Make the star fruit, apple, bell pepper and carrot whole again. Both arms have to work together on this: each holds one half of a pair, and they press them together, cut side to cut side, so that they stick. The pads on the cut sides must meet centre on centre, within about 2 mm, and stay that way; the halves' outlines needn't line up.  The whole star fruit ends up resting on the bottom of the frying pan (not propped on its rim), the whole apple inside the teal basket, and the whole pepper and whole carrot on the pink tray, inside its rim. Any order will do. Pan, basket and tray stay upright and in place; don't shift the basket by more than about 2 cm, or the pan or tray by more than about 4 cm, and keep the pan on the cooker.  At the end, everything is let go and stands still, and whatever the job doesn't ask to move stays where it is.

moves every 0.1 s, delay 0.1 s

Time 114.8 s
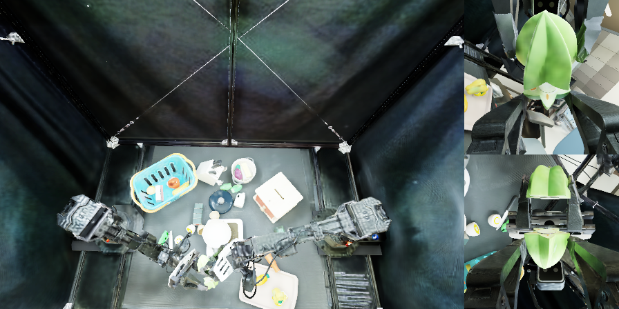C564 R485722255435573478454439435044 L492730242590482460459432439040

R495492503
R495493502
R497495502
R498497502
R499498501
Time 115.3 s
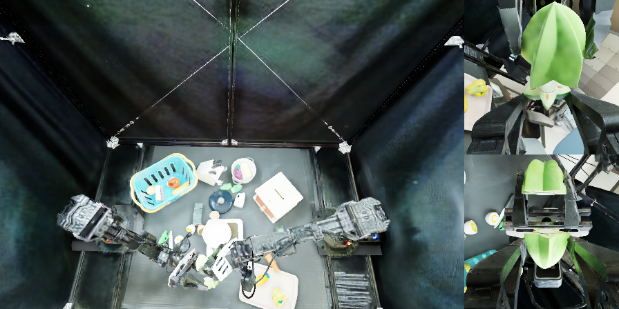C564 R484721256434572478454438436044 L492730242590482460459432439040

hold
hold
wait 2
R502502497 L498497503499499499500
R504505494 L496496506499498498500
R503504495 L497496505
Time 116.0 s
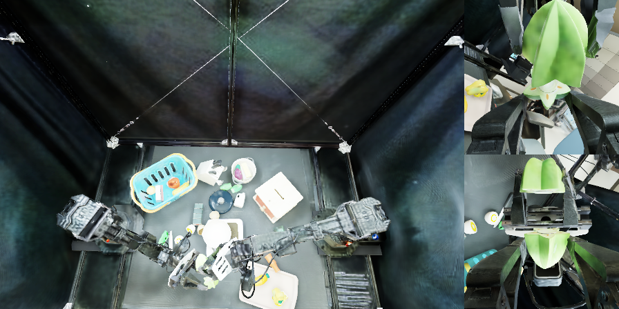C564 R484720256434571478454438437044 L492729242590481460458432439040

R506507492 L495499505499498499500
R507509492 L494501506500498500500
R507508492 L493501504
R506505493 L494502504
R506504492 L494503504
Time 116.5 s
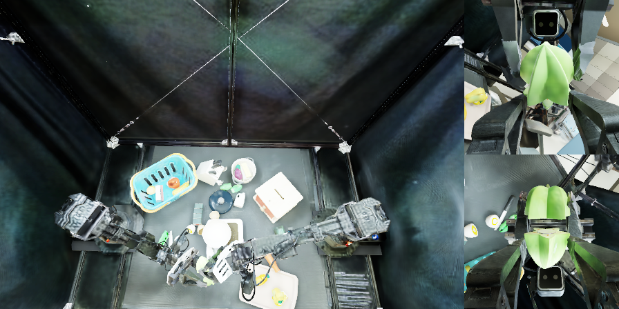C564 R484722254433571478453438437044 L491726245590477463458432440040

R507505492 L495503505
R507504490 L496503507
R507504491 L497503508
R508505490 L497501507
R508505490 L498501506
